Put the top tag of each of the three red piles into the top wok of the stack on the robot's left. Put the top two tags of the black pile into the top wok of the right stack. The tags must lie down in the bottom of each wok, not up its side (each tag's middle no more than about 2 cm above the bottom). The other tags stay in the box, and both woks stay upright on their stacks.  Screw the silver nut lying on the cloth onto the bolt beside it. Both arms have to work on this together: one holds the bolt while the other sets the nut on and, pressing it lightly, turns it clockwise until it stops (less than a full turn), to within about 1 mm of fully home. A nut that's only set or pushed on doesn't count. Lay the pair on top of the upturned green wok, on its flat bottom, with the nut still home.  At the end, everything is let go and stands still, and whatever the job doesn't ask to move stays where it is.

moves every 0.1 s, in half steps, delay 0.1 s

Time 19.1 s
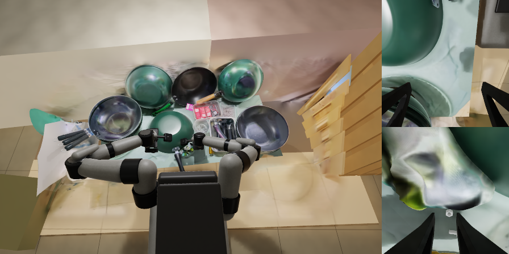C562 R515829384501600499496501600026e572735342 L450783370499600503504503400089e398696313

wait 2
R498500503
R496496505503502502500
R495494504
R495496504
R489496504
R489500504
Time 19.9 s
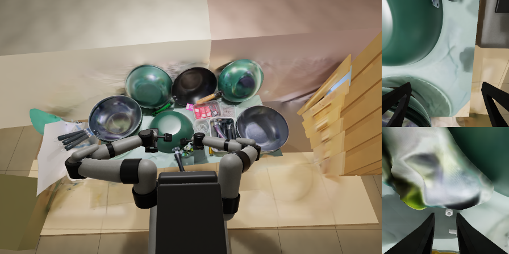C562 R515829385501600499496501600026e572735342 L450783370499600503504503400089e398696313

R490504503
R490504503
R496504502
R499502502
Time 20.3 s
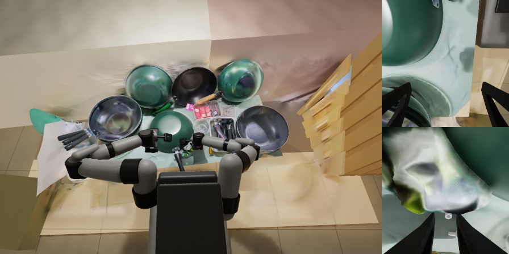C562 R514829385501600499496501600026e571735343 L450783370499600503504503400089e398696313

R498502503
R496502502
R496502502
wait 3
R498500503502502501480
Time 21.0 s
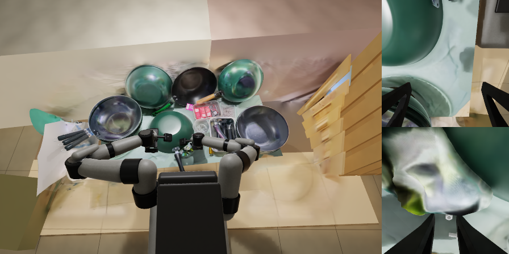C562 R514829384501600500496500600026e571736342 L450783370499600503504503400089e398696313

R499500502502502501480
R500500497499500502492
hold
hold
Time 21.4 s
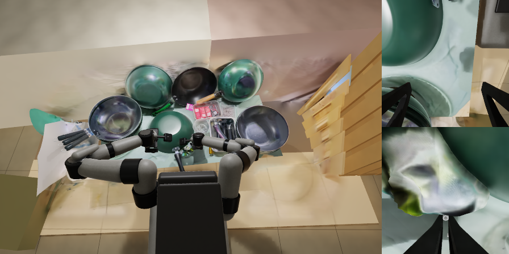C562 R513829385500600500497500600006e572736342 L450783370499600503504503400089e398696313

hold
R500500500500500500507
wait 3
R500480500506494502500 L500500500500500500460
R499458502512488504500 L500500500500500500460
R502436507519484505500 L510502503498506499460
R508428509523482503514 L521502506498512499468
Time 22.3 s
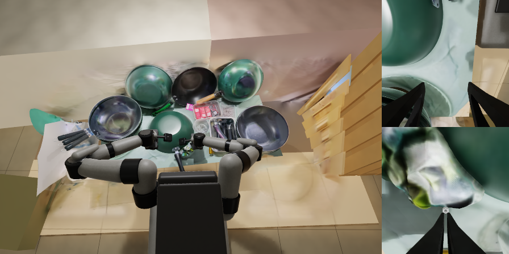C562 R512822385496600507491493599003e576732341 L451783370499600503504503400038e399696314

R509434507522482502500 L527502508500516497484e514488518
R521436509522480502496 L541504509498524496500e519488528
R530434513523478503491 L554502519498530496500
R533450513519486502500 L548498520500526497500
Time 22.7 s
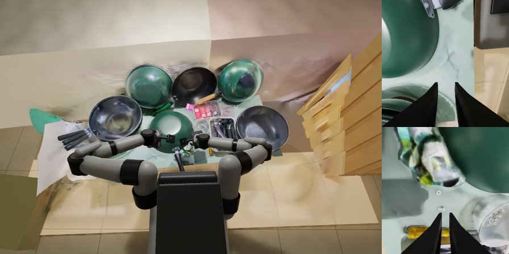C562 R513811385491598519478480596005e582724339 L456785371500600501492501400021e400696317

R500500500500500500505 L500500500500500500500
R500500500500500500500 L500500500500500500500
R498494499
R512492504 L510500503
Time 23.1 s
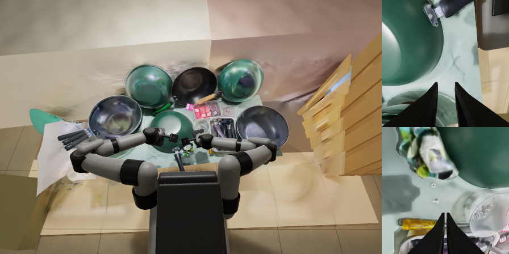C562 R515807386490597522475476594002e585721337 L459784373501600501486502401021e402696319

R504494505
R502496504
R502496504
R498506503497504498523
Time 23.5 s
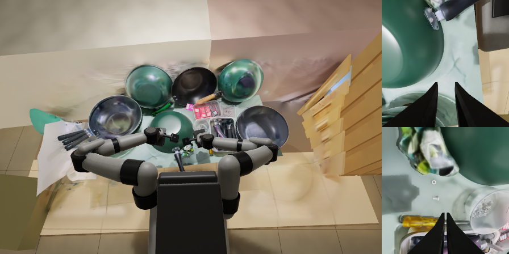C562 R516807386490597523476475594002e585720337 L460784373502600501485502401021e402696320

R496518502489510494523
R494534495481516492512
R489540494478518493500
R489544491478520493500
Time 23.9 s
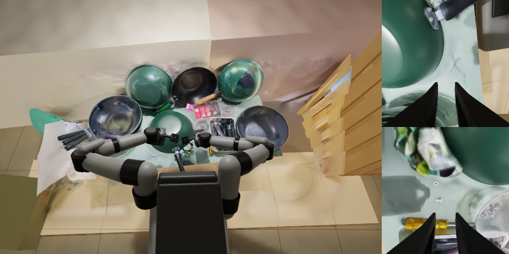C562 R515811387495599516482483597024e582723340 L460784373501600501485501401021e402696320

R487544487476518494500
R489526491484510498500
R492522494491506498500
R498524496494506498500
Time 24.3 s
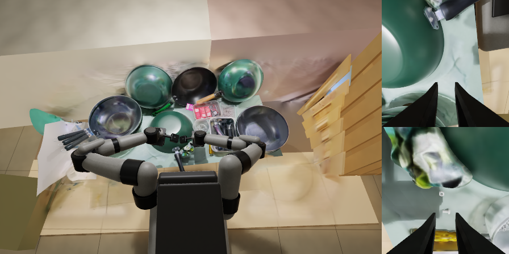C562 R514818386500600505490495599024e575729343 L460784373501600501485501401021e402696320

R498526493494506498500
R498522493494504498500
R498512496
R498510496
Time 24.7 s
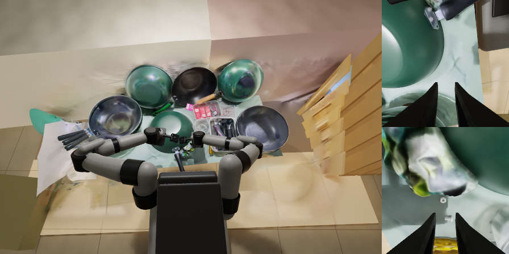C562 R513822385501600502492498600024e574731343 L460784373501600501485501401021e402696320

R500512497
R500516497
R498516499
R496514499
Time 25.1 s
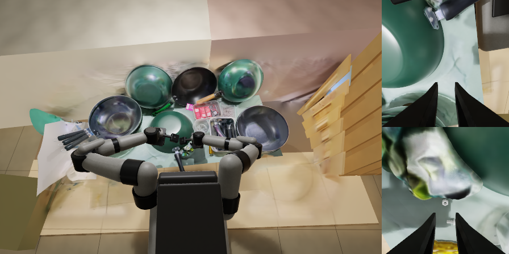C562 R514824385501600501493499600024e573732343 L460784373501600501485501401021e402696320

R496508499
R497504500
hold
hold
